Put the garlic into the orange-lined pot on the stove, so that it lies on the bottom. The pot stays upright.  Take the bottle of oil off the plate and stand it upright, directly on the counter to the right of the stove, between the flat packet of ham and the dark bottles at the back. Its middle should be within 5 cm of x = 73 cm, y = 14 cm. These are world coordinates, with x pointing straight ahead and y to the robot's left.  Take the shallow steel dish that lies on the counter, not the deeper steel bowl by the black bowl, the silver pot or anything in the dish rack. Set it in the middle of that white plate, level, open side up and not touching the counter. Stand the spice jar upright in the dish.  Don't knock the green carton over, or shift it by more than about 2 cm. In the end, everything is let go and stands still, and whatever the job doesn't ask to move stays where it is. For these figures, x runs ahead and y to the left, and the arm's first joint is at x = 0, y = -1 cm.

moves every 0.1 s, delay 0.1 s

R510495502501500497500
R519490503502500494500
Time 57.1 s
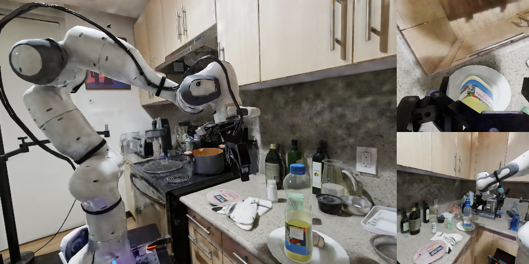C507 R529558391511598485489516598088e404467391

R532484506505500489500
R540481507507501485500
R544480509509501482500
R545480510510501480500
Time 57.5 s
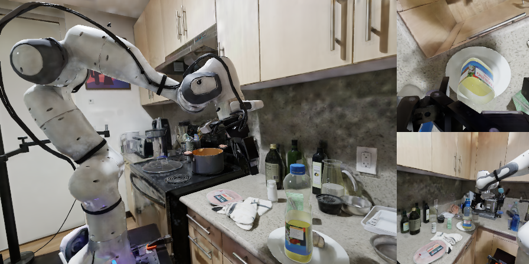C507 R538553392523597488491515598088e405467391

R533486508508501485500
R532486509508500485500
R532487509508500485500
R529489509508500486500
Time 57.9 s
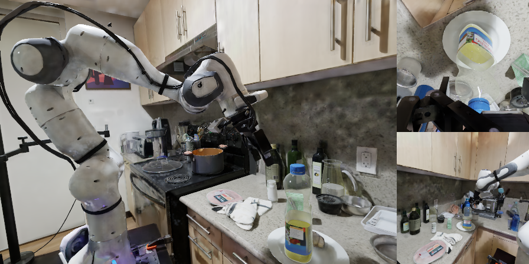C507 R549547394540591494493510599088e406467390

R525491508507500488500
R521493507506500491500
R518494507505500492500
R515495506505499494500
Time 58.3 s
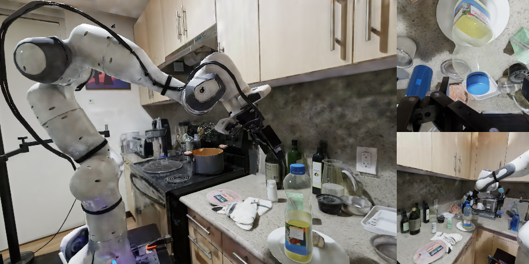C507 R558543395551586498495505600088e409466390

R513496505504499495500
R512496504504499496500
R512496504503499496500
R512496503503499496500
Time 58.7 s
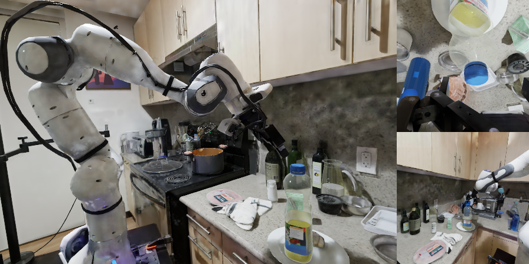C507 R561542396555583500495502600088e410466389

R512496503503499496500
R510497503502499497500
R508498502502498498500
R505499502
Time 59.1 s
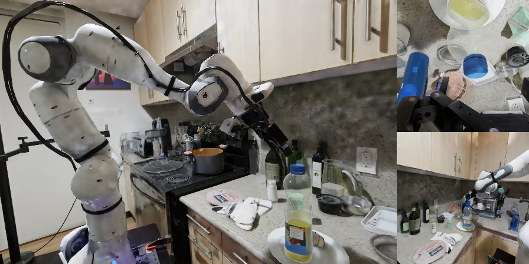C507 R563541397558582502496501600088e412466389

R504499502
R503499501
R503499501
R502500501
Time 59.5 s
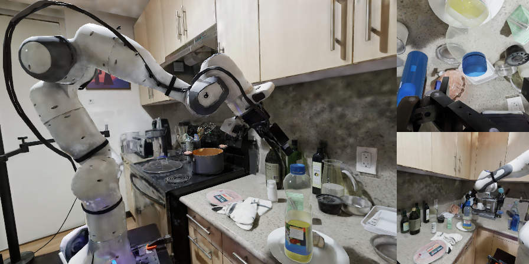C507 R564540397558581502495500600088e412466389

hold
hold
hold
hold
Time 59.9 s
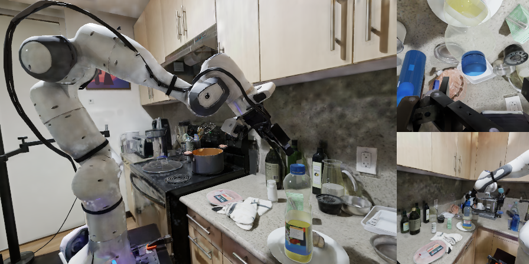C507 R565540397558581504494500600088e412466389

hold
R509511499500501500489
R516519498500501500489
R520526497500500500491
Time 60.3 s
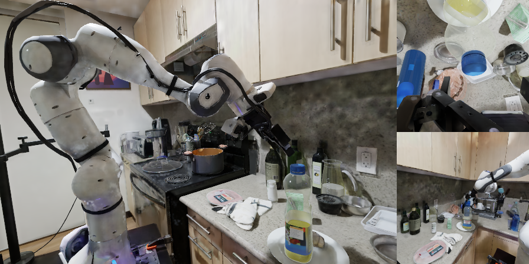C507 R565541397559581504494499600081e414466389

R517521498
R516518498499500500489
R514514498499500500489
R512512499500500500491
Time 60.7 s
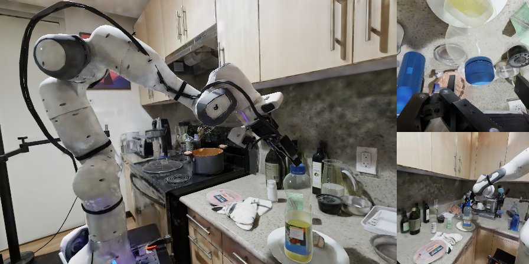C507 R570548397559581504494500600070e421465390

R510511499
R509510499
R508508499
R508508500
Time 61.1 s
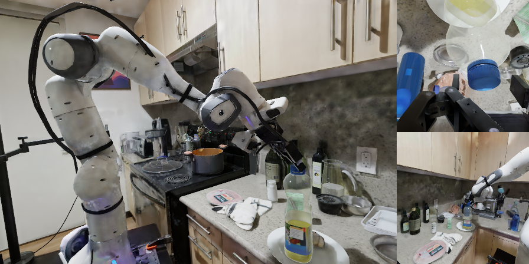C507 R573551396559581504494500600066e425465391

R507507500
R507507500
R505505500
R503503500
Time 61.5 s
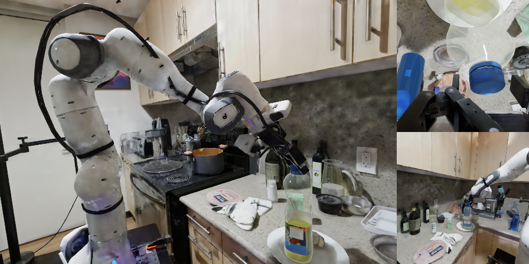C507 R575553396559581504494500600066e428465391

hold
hold
hold
hold
R499500501500500500460
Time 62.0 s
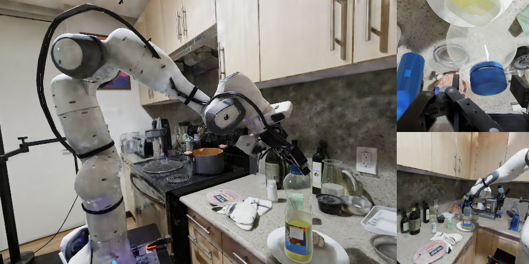C507 R576554396559581504494500600066e429465392

R499500501500500500460
R499500500500500500460
R499500500500500500460
R499500500500500500460
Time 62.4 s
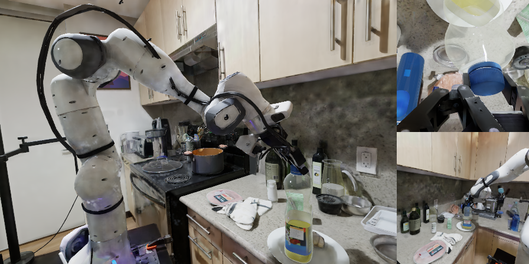C507 R576554396559581504494500600043e429465392

R499500500500500500460
R499500500500500500460
R499500500500500500460
hold
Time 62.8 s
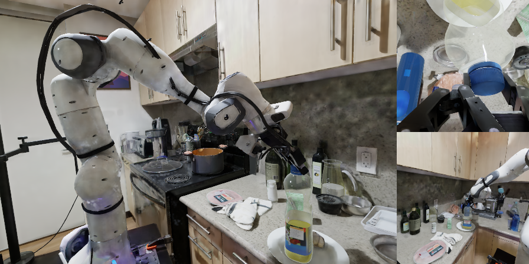C507 R576554396559581504494500600042e429465392

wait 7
R499489500
R499478500
R498460503
R497442507500499500490
R492430524499497499490
R487426539499496498490
R483438546499496498490
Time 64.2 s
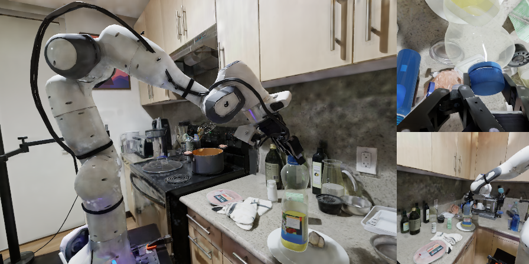C507 R574545400557582506491499600042e425465391

R482451546500497498490
R484461542499497499490
R489471528
R491474528499499499490
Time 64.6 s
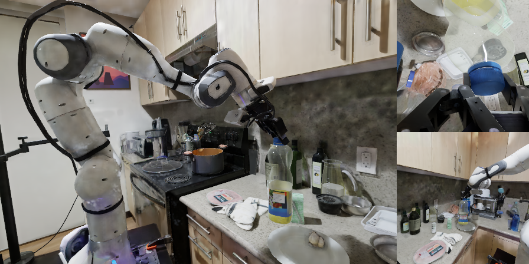C507 R569534415557582510485499599042e417465391

R492473531499499498490
R490472538499498498490
R492473531
R492473533499498498490
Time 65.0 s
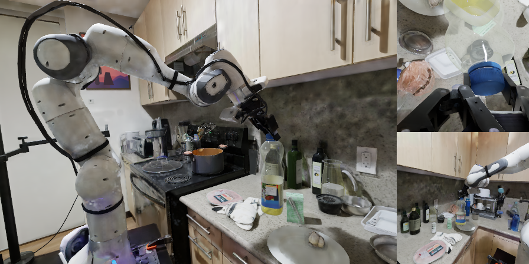C507 R566532425556582512481499598042e416465391

R493473534499498498490
R493472539499497498490
R496474530
R496475532499498498490
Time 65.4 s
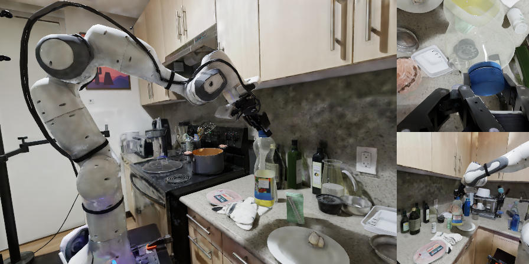C507 R563530437555582515476499597042e415465392

R497476535499498498490
R497476541499497498490
R499477533
R502479535499498498490
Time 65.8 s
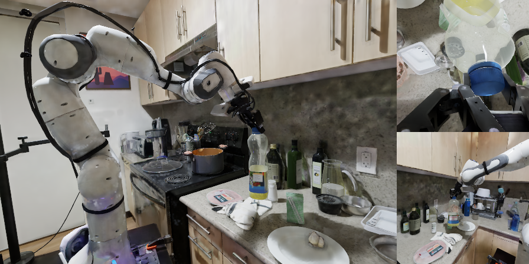C507 R560528448555582517471499596042e415465393

R503480537499498498490
R504481543499497499490
R505482535
R506483537500498499490
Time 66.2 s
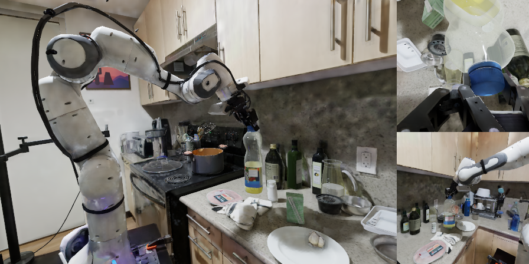C507 R558527459554582520466499594042e417465394

R507483539500498498490
R507483545500497498490
R508483537
R509485539500498498490
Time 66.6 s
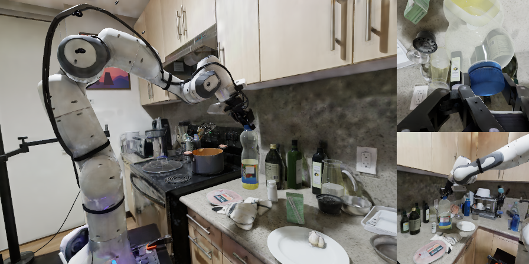C507 R557527470553582523461499592042e421465397

R511486541500498498490
R512487546500497498490
R512486538
R514489540500498498490
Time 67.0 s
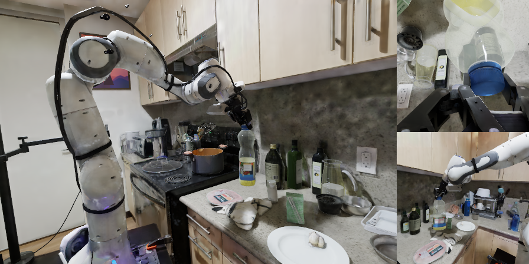C507 R557528481551582525457499590042e425465400

R516491541500498497490
R518493546500497497490
R517491538501499497490
R521494539501499497490
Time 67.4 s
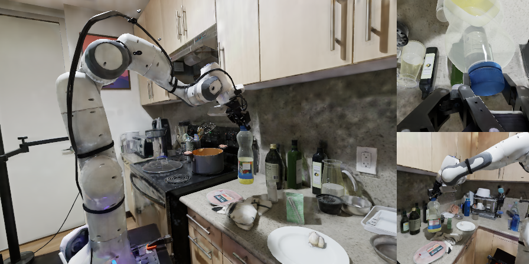C507 R557531492549583527453500588042e431465404

R526498539501498497490
R529501542502498497490
R526498535502499496490
R529504533502498496490
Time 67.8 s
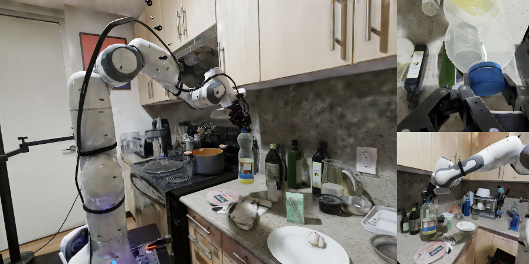C507 R561535502548583528449500586042e439467409

R531508531502498496490
R534513531502498497490
R529507525501498497490
R525510520501498496490
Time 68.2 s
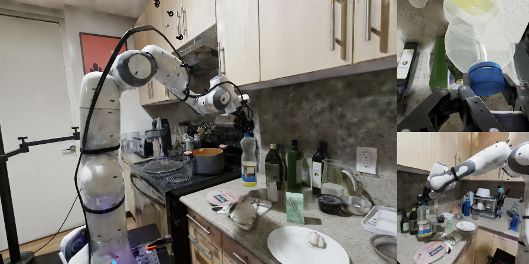C507 R566542509547583530447499585042e447470414

R521510515501498496490
R517510512501499496490
R515509509501499496490
R514505508501499496490
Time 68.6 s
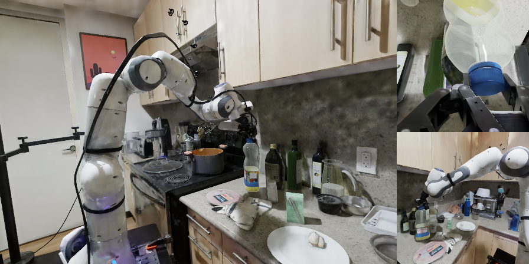C507 R570550512546583531446499584042e453473418

R513501506501499496490
R512495505501500496490
R511493503501500496490
R511492502501500496490
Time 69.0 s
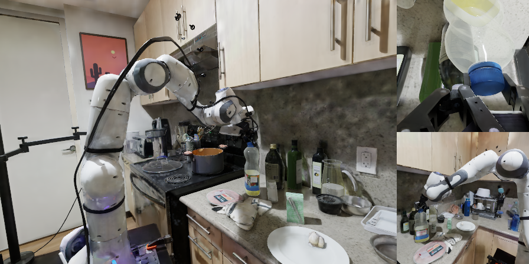C507 R571555514546583532445499584042e455474419

R510495502501500497490
R509498501500500497490
R509501501500500497490
R509502500500501497490
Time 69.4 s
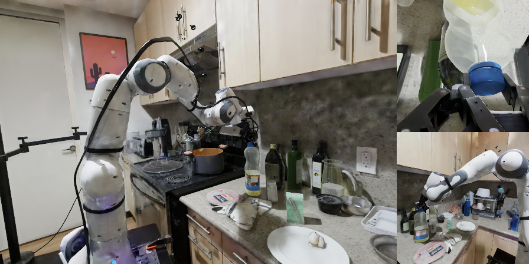C507 R571555514547582532445499583042e455474419

R509502500
R508502500
R507502500
R507502499
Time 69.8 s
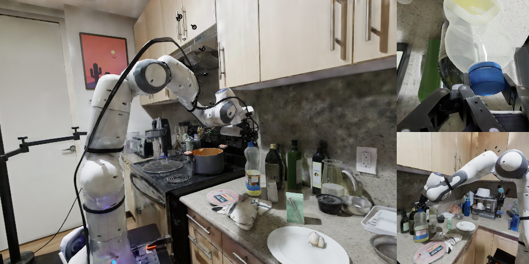C507 R571555514547582532444499583042e456474419

R507502499
R506502499
R505502500
R503501500
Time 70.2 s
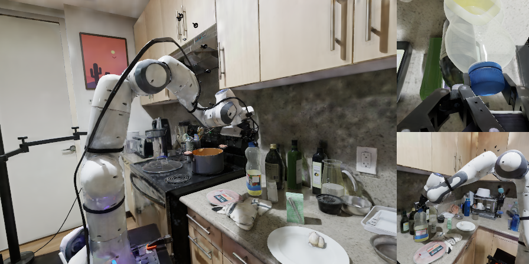C507 R572555514549581532445500584042e456475420

R502501500
R501501500
hold
hold
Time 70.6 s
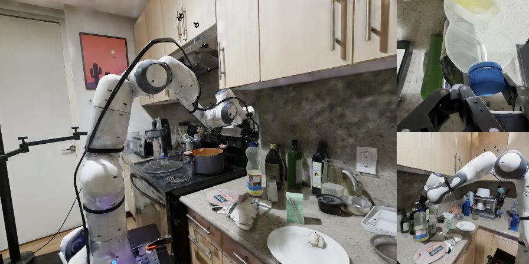C507 R573555514549581532446500584042e456475420

hold
hold
R499502499500499501530
R499502499500499501530
R499502499500499501530
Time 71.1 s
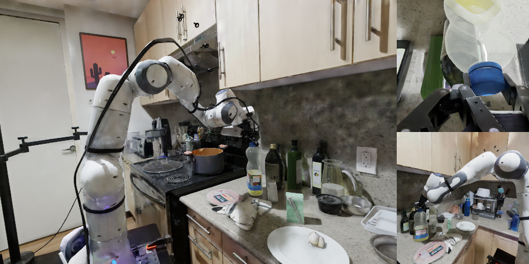C507 R573555515549581532446500584042e457475420

R499500500500499500523
R499498501500499500513
R499496501
R498497501
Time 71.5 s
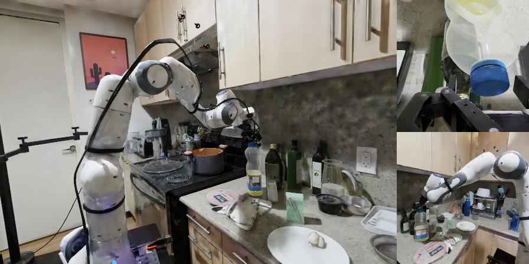C507 R574556514549581532446500584072e457475420

R498498500
R497499500
R497499500
R497499500
R497499500
R498499499
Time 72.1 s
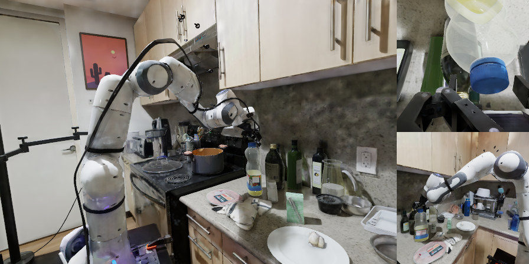C507 R574556515549581532445500584072e457475420

R498499499
R499499498
R499499498
R498500498
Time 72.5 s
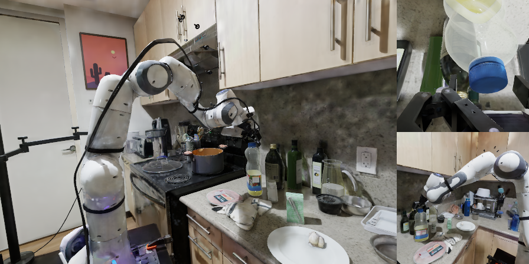C507 R574555515549581532445500584072e457475420

R498501499
R498501499
R498501499
R498501499
R499501499
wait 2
R494492495
R488482492
R480469484500501501500
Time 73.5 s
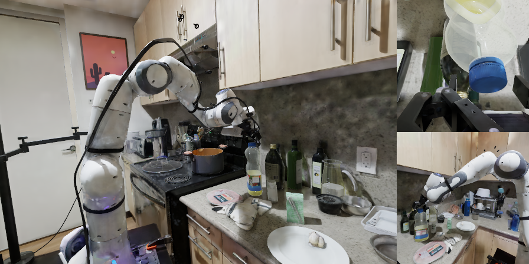C507 R573555514549581532445500584072e456475419

R474460477
R477467465499502502500
R483479455498503503500
R489491449498503504500
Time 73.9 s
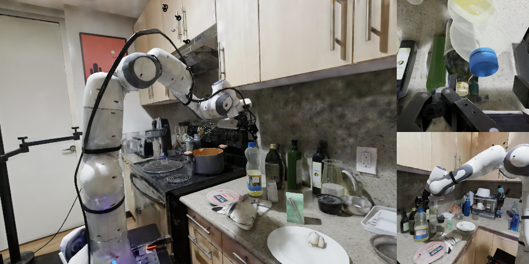C507 R567545508548582531446499584072e448470415

R496503448498503504500
R501509449498504504500
R505512450498504504500
R505509465498503503500
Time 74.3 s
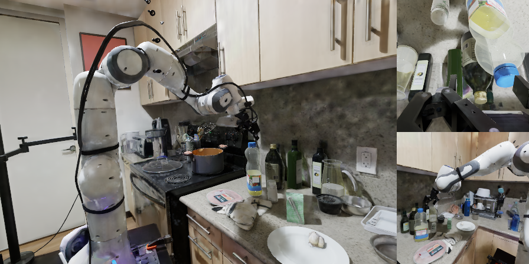C507 R566545493545585528449499586072e442468409

R506509466499503503500
R507510465499503503500
R509513459498504504500
R509509467498503503500
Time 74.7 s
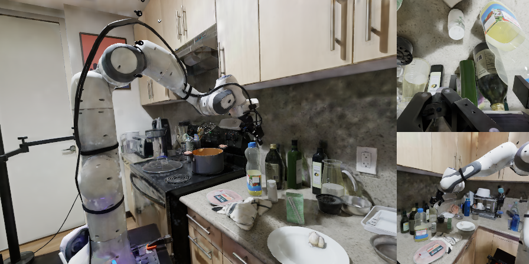C507 R567548484542587525452498588072e441467408

R510510467498504503500
R511512466499504503500
R512515461498504504500
R511511469499503503500
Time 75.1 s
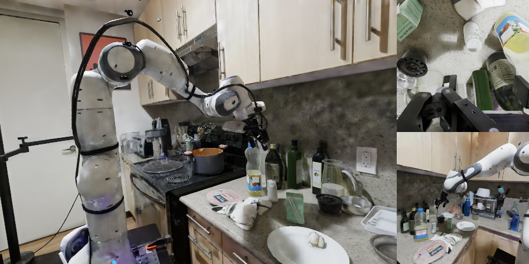C507 R569553471538590521456498590072e441467406

R513512468499504503500
R514514468499504504500
R516517463498505505500
R515514471498504503500
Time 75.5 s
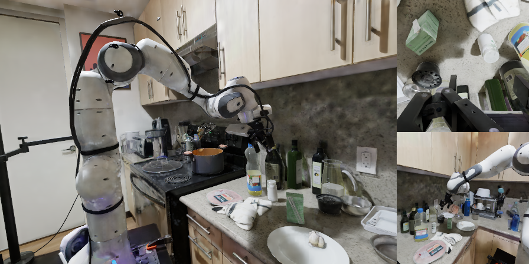C507 R570557461535592518459498591072e442467405

R517515470498504503500
R518517469498504504500
R520520463498504505500
R520515471498503503500
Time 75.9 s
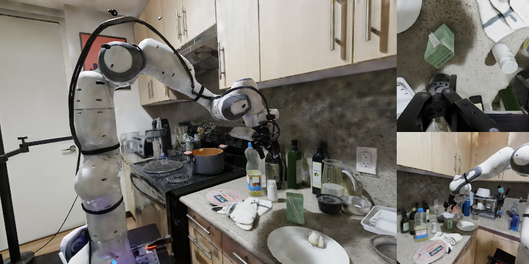C507 R572562450531594514463498593072e444468404

R522515470498504503500
R523515470498504504500
R524518465498505505500
R524513472498504503500
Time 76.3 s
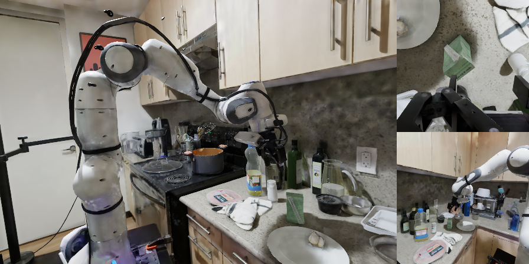C507 R573568440526596511467498594072e447468403

R525515471498504503500
R525517469498504504500
R526520464497504504500
R525516471498503503500
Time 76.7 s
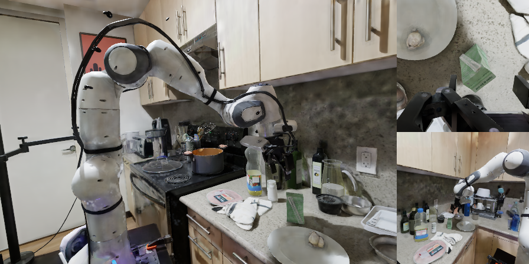C507 R575572430522597508471499596072e451470403

R526517470498503503500
R526519469497504503500
R527522464497504504500
R525518471497503503500
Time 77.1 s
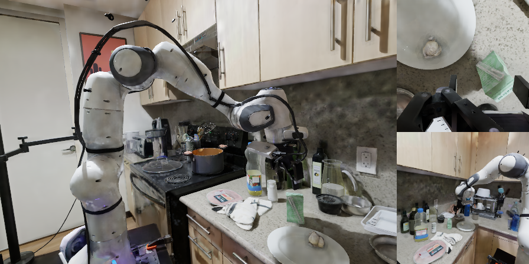C507 R578578421518598506474499597072e456472402

R525521470497503503500
R526523469497503503500
R526525467497503503500
R525522472498503502500
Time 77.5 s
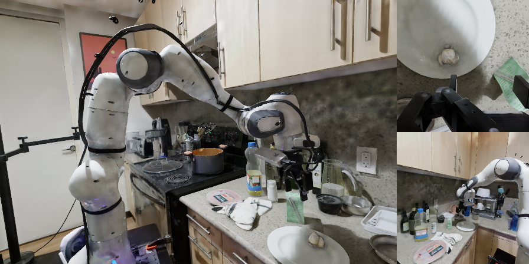C507 R580584412514599504477500597072e461474402

R524523477498502501500
R522522484
R521521488498501500500
R521519489
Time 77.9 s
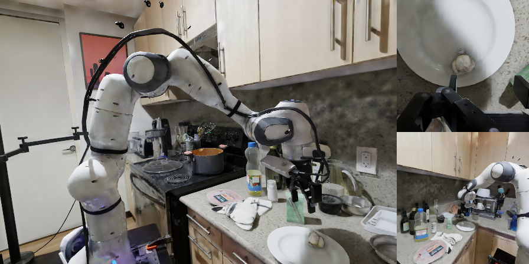C507 R582590406511599502479500598072e466477401

R521516490498502499500
R521514490
R521512491
R521511491
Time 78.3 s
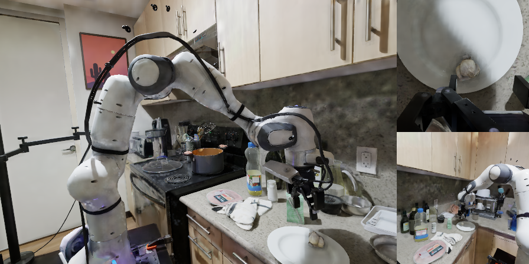C507 R583595404509600502480500598072e469479401

R521511491498501498500
R521511491498501498500
R521509493498501497500
R520507494498501497500
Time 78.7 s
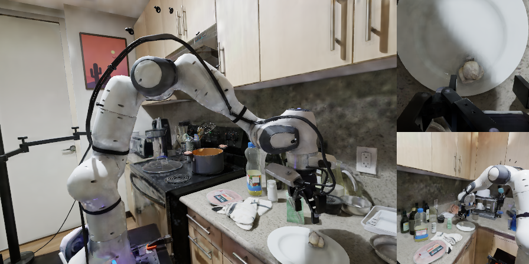C507 R583597403508600501480500598072e471480401

R519505495499501497500
R519504495499501497500
R519504495499500497500
R518504495498500497500
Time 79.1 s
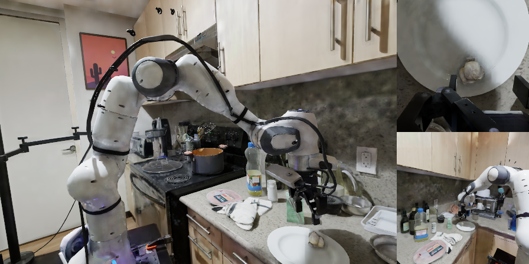C507 R584597402508600502481500598072e471481401

R516504496498500497500
R511504497
R506502499
R502500500
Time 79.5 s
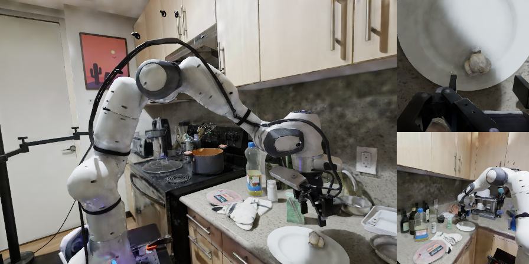C507 R588599401510599501481501598072e474482401

hold
R498498501
R498498500
R497499499
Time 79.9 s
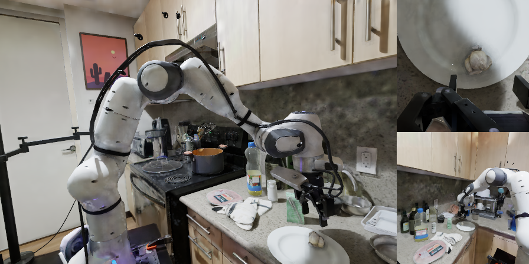C507 R589599402510599500481502598072e474483402

R497499498
R497499498
R497499499
R497499500
R497499500
R499513500
R501524501
